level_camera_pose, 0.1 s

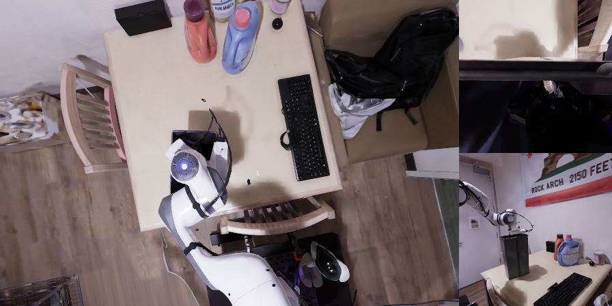R -107 1015 -6, -1 100 0, -2 0 -100, 27. Camera 1251, 0 100 4, 100 0 0
R473754249499600500498500400027

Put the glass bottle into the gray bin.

R473756249500600500496500400000
